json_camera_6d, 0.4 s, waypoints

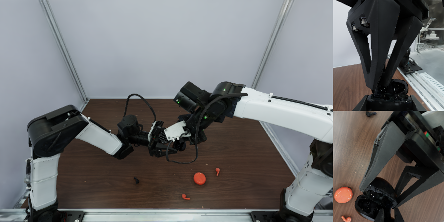R 55 101 574, -35 55 76, -36 -83 43, 14. L 34 128 590, 95 15 -27, -30 65 -70, 50. Camera 655, -1 -77 -64
{"right": {"position": [0.055, 0.101, 0.574], "rotation": [-0.867, 0.119, -0.483, -0.355, -0.828, 0.433], "gripper": 0.014}, "left": {"position": [0.034, 0.128, 0.590], "rotation": [-0.073, -0.746, -0.662, -0.299, 0.650, -0.699], "gripper": 0.050}}

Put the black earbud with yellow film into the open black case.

{"right": {"position": [0.053, 0.101, 0.571], "rotation": [-0.863, 0.120, -0.491, -0.360, -0.827, 0.431], "gripper": 0.009}, "left": {"position": [0.034, 0.128, 0.590], "rotation": [-0.075, -0.744, -0.664, -0.299, 0.652, -0.697], "gripper": 0.038}}
